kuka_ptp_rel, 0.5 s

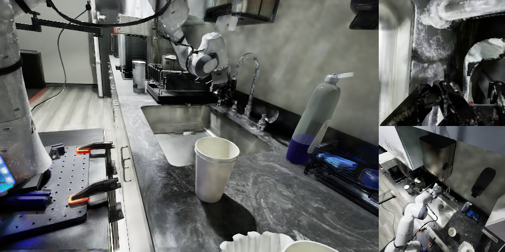R joints 25 50 -7 -88 15 173 89, 800 267 65, 55 19 -81, 81 8 57, 45. Camera 196 -485 291, 43 81 -39, 90 -42 11

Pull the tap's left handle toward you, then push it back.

PTP_REL {A1 0.63, A2 0.27, A3 -0.65, A4 -0.39, A5 -0.68, A6 0.97, A7 -0.75}
GRIP(21.4)
